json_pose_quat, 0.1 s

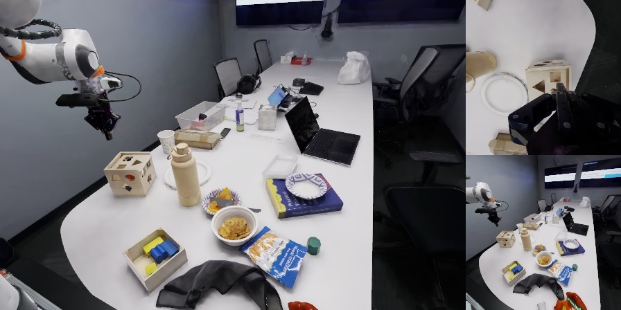R 510 327 281, -3 0 -100, -30 95 1, 0. Camera 27 -415 645, 76 38 -53, 42 -91 -5
{"arm": {"position": [0.510, 0.327, 0.281], "rotation": [0.017, 0.151, -0.988, 0.000], "gripper": 0.000}}

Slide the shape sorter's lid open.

{"arm": {"position": [0.529, 0.360, 0.254], "rotation": [0.008, 0.160, -0.987, 0.001]}}
